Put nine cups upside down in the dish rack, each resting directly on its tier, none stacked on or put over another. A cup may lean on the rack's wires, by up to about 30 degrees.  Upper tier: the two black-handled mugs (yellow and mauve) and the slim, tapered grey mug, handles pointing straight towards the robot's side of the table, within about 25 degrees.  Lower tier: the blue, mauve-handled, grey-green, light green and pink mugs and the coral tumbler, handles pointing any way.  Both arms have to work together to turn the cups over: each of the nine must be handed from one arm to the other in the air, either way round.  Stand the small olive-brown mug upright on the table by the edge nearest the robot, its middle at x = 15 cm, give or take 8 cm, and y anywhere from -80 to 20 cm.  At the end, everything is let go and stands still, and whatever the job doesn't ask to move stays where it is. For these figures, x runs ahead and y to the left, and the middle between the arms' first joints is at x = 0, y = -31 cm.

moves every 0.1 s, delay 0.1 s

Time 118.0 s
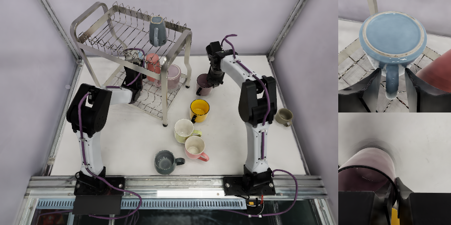C560 R553697402515591538593500463005 L454683423486521597599496515038

R500498496499499500495 L499502487495500502500
R501498493497499500495 L500492479496499501500
R501486494497499499495 L505487466499500498500
R499473496496499499495 L510485458502501494500
R496459495501500504495 L511495455501502491500
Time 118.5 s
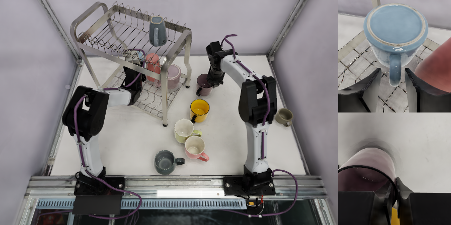C560 R553697401516592536593499463005 L454682417485525596599499515038

R492449499508501510495 L510505457499502488500
R491454496510502513495 L507509463499502488500
R488451487511502516495 L508507462497502486500
R487448485514504519495 L511504459496504484500
R487451483515505520495 L513501459495505483500
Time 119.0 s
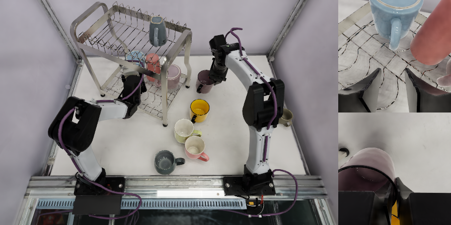C560 R552685397509592539593506464005 L456683400490529595599490513038

R484455483516505522495 L514500456493505482500
R481458485517505524495 L515502454490506482500
R481463488516505523495 L514506456489506484500
R478464488517505524495 L514505454487506484500
R476462489518506525495 L514504454486506483500
